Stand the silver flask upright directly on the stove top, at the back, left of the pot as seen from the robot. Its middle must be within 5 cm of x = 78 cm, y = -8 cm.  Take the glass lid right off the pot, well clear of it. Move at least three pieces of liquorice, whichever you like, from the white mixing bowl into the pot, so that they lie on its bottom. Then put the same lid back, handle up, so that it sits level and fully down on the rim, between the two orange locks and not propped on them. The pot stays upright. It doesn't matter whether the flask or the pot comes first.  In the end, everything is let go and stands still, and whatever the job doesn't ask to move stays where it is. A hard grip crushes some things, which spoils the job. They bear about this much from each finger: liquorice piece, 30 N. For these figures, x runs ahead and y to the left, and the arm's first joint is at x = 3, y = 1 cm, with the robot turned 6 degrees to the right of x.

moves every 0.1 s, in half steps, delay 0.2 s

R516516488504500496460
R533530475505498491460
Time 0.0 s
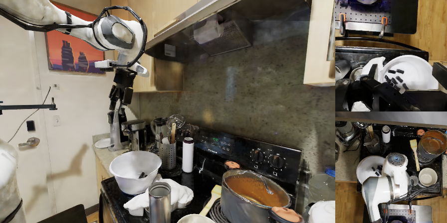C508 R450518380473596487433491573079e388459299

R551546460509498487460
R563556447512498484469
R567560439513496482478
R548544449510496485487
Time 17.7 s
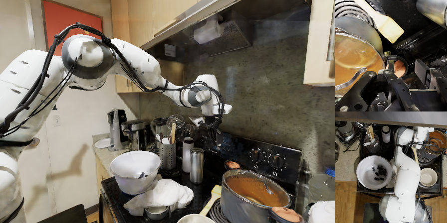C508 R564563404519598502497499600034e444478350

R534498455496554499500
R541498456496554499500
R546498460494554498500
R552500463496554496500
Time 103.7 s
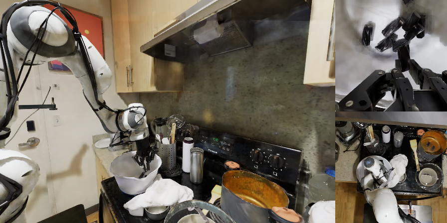C508 R474598413512598487574500567015e417462340

hold
hold
hold
hold
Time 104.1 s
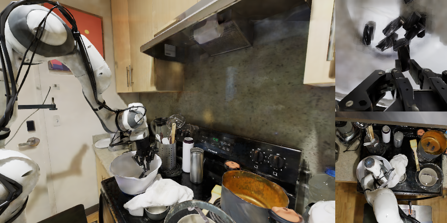C508 R474597412512598487574500567015e417462339

hold
hold
R513480498500494500500
R524460494500488500500
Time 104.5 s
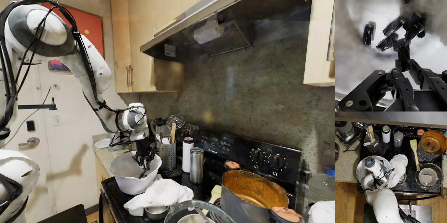C508 R474597412511599487575500567015e417462339

R553430483500482500500
R578406476500476503500
R593410470500474503500
R599424467501474501500
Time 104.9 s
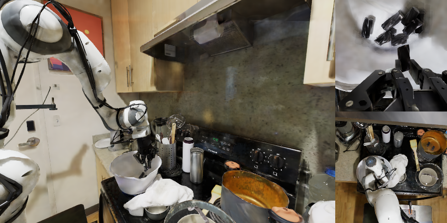C508 R478593411511599488570501571015e416461336

R588448471500478500500
R585470474499476501500
R588482476499474501500
R591488476499472501500
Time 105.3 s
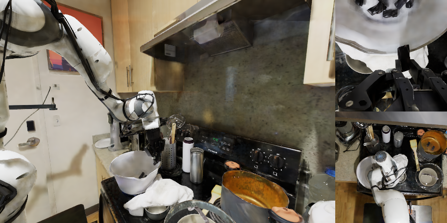C508 R490582407512599491562500579015e416460329

R602494476497472500500
R606500477497474500500
R612504479497476500500
R592508490499482499500
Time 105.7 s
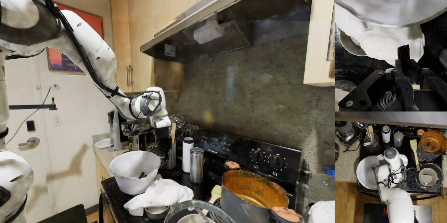C508 R502578401511599493549501587015e418460328

R594508490499482499500
R598508489499482499500
R610508485500478497500
R594508487498484496500
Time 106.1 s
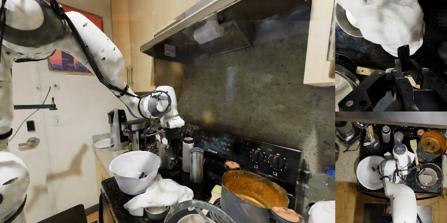C508 R513578396510599494539501592015e422461331

R598510486498484496500
R603510487497482497500
R612508485499478499500
R597510487499484499500
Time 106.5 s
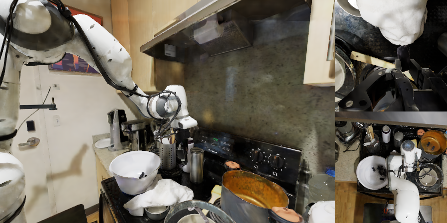C508 R523577393510599496530501595015e426463333

R597512484499484499500
R598512483497482500500
R606510480497478500500
R588510485496484502500
